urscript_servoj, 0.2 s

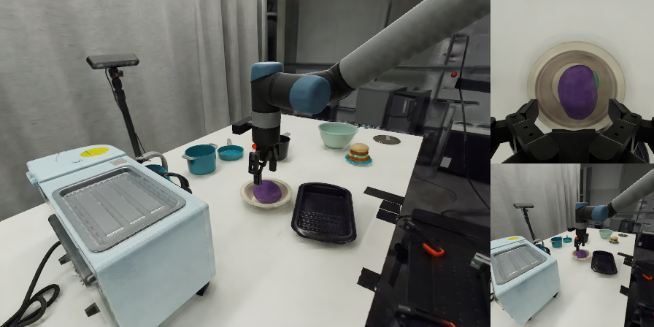R joints -197 -69 105 -126 -90 -18, 582 -42 91, 0 0 -100, 1 -100 0, 85. Camera 288 501 446, 50 -74 -45, -84 -54 -3
servoj([-3.4455, -1.2084, 1.8310, -2.1918, -1.5729, -0.3155])
rq_move(0)

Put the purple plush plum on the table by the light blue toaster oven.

servoj([-3.4571, -1.1760, 1.8566, -2.2482, -1.5718, -0.3692])
